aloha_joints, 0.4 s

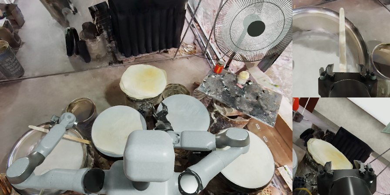R joints -150 -36 93 133 67 -18 63, 530 -77 942, 94 25 -22, 33 -75 57, 66. L joints 149 2 -103 -102 -148 -11 -78, 371 622 775, 10 51 -86, 98 -18 0, 68. Camera -127 -36 2014, 55 3 -83, 4 -100 -1
[2.608, 0.033, -1.803, -1.779, -2.582, -0.188, -1.363, 0.77, -2.611, -0.625, 1.615, 2.313, 1.176, -0.319, 1.105, 0.76]

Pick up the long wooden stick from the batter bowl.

[2.630, 0.039, -1.785, -1.744, -2.586, -0.182, -1.314, 0.77, -2.611, -0.625, 1.615, 2.313, 1.176, -0.319, 1.105, 0.74]
